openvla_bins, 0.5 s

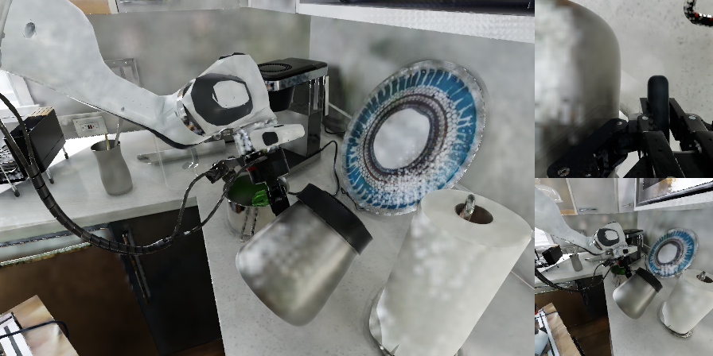R 43 109 591, 31 95 7, 0 -8 100, 20. Camera 536, -2 -85 -52

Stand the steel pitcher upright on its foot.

131 130 110 155 168 82 1
